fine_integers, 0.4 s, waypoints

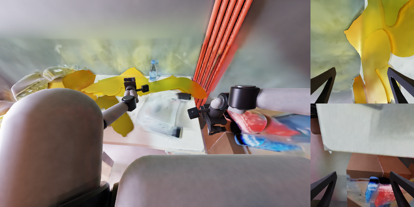R 345 -179 86, -1 0 -100, 100 -1 -1, 89. L 661 228 85, 94 14 -31, -30 -5 -95, 87. Base. Camera 63 63 537, 68 1 -73, 0 -100 -1
34499,-17912,8556,-22241,-22114,189,8918,66075,22824,8464,-15175,13073,-9579,8691,0,0,0

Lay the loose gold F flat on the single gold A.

34500,-17914,8556,-22241,-22113,189,8918,66547,23369,5076,-15623,13382,-9230,8989,-24,5,-6
